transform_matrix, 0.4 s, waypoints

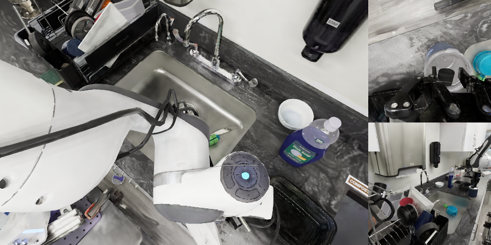R 371 -401 107, 3 0 -100, 32 95 1, 47. Camera 247 -390 773, 34 29 -89, 64 -77 -1
matrix: -0.948 0.317 0.032 0.371 0.317 0.948 0.004 -0.401 -0.030 0.014 -0.999 0.107; gripper: 0.047

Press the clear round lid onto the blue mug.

matrix: -0.945 0.326 -0.004 0.370 0.326 0.945 0.005 -0.400 0.006 0.004 -1.000 0.099; gripper: 0.041
